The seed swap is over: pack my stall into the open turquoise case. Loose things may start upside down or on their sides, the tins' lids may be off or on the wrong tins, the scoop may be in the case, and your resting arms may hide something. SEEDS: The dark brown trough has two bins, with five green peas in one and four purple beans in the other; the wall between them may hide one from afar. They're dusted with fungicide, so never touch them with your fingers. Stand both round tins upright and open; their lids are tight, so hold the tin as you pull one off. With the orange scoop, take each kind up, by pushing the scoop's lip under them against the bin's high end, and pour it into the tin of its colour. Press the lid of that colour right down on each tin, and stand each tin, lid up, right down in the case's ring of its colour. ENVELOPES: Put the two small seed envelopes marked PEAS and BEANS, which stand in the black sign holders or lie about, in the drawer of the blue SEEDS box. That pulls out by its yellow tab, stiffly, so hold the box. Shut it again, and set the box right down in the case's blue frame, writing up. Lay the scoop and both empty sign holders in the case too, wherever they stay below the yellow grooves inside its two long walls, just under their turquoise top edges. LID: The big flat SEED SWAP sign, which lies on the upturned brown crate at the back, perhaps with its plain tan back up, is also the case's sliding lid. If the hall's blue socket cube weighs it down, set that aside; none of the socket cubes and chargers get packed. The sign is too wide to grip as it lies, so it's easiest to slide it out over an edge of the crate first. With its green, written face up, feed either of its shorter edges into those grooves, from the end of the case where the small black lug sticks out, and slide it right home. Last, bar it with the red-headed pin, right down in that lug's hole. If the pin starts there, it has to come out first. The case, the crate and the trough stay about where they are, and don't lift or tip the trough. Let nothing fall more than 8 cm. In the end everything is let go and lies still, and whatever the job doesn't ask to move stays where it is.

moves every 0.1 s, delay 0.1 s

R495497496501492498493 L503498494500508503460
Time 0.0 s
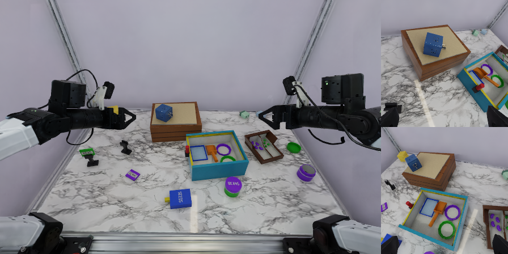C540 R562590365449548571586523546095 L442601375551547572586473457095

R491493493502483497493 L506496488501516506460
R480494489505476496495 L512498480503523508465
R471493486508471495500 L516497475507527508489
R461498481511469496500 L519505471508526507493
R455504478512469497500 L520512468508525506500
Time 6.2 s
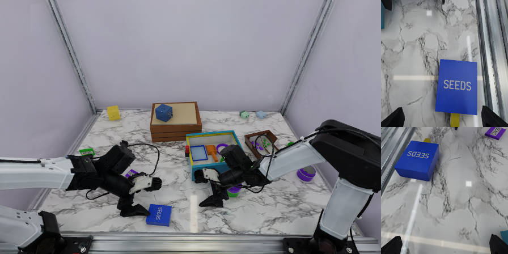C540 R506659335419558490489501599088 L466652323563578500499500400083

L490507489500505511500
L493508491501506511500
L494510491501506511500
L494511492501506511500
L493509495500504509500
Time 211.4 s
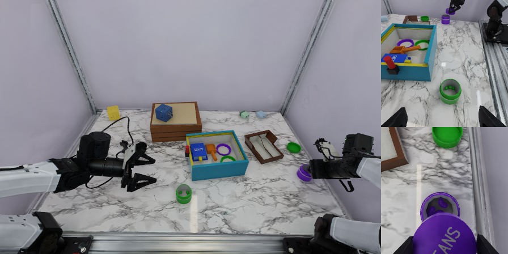C540 R622650355509582557600493494061 L470629338592535517519498402077

R500502508505499500490
R501499508505499500490
R501496509505499500490
R501494509505499500490
R500494509505499500490
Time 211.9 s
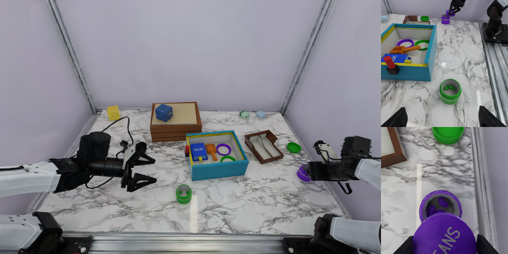C540 R622652355509582557600493494061 L470629338592535517519498402077

R500494508505499500490
R500494508505499500490
R500495507504499500490
R499497505503499501490
R499498503
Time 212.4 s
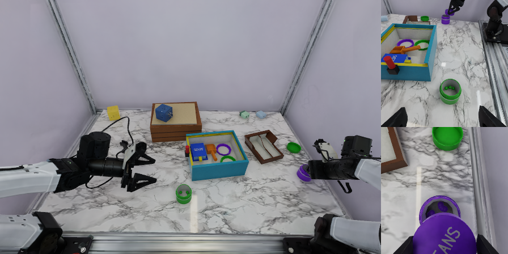C540 R622650357509579560600493495061 L470629338592535517519498402077

hold
hold
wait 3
R500501503499500500490
R499501507498499501490
R499501511497498501490
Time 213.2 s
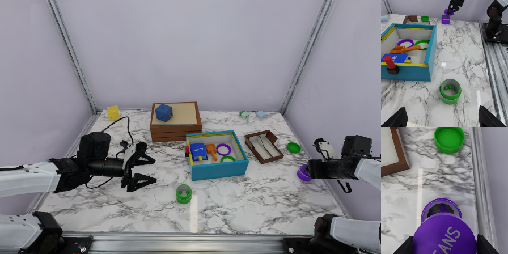C540 R622652357507580559600494496061 L470629338592535517519498402077

R500497514
R501491519500497499490
R501488521501497499490
R502488518502498499490
R502488514502498498490
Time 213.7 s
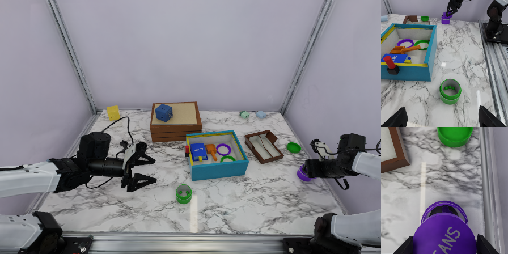C540 R622654360504584555600497498061 L470629338592535517519498402077

R501492510501499499490
R501495510500499499490
R501499510498499500490
R501501509498499500490
R501501507
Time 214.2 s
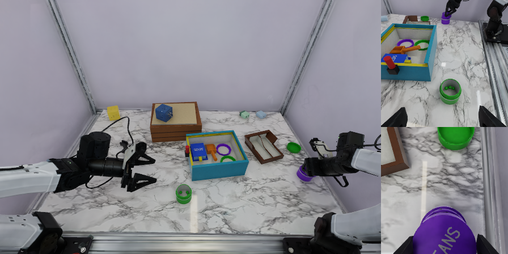C540 R622655362502584554600498499061 L470629338592535517519498402077

R501504503497500500490
R501503503496500500490
R501503503496500500490
R501505503495500500490
R500506502495500500490
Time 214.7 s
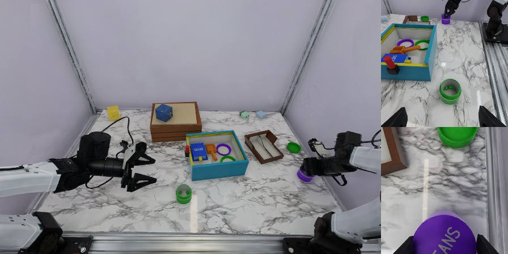C540 R622657363501586552600500499061 L470629338592535517519498402077

R500506501495500501490
R499506499495500500490
R499506498495500500490
R498506497495500500490
R498506496495500500490
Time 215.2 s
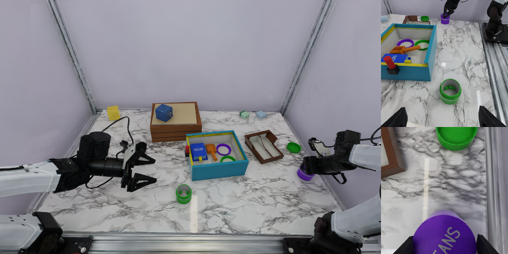C540 R623657364500586552600500499061 L470629338592535517519498402077

R498506496495500500490
R498506496495500500490
R498506496495500500490
R498506496496500500490
R498506494496500500490
R498506494496500500490
R498506494496500500490
R497505494496500501490
R497505494496500501490
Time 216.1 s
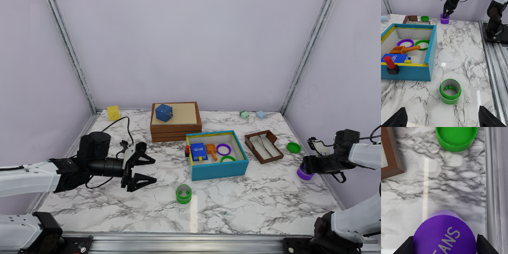C540 R623657365501586551600500499061 L470629338592535517519498402077

R495502491495500502490
R494499487493500503490
R494490485492501503490
R495480485492503503490
R488463491496510503490
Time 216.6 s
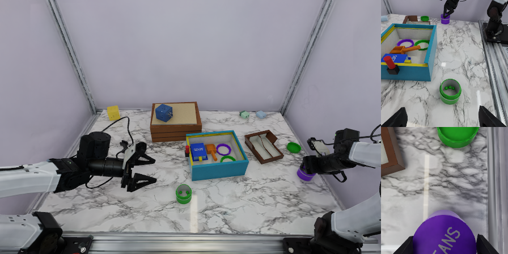C540 R622657362499589545600501499061 L470629338592535517519498402077

R481446499500516503490
R469436514506518501490
R463434524510519500490
R461449522509518501490
R465461518507518501490
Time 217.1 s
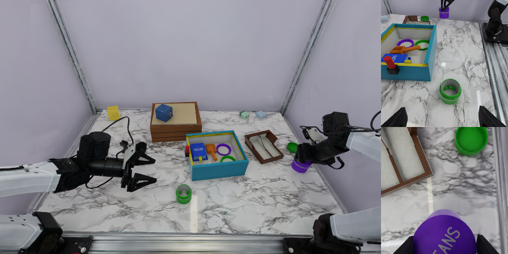C540 R607642366502590544599503490061 L470629338592535517519498402077

R472466516507518501490
R473467518507517501490
R470468521508515501490
R469471521507514501490
R468472521508514501490
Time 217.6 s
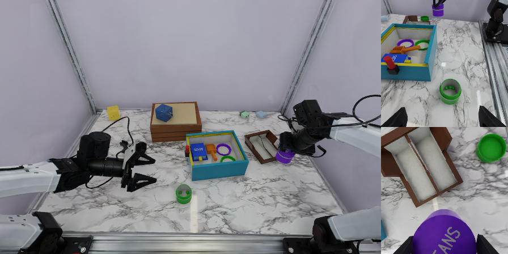C540 R590635371507589544598503479061 L470629338592535517519498402077

R468472521508514502490
R469473521508513502490
R468473521508513502490
R467474521508513502490
R466475520508512501490
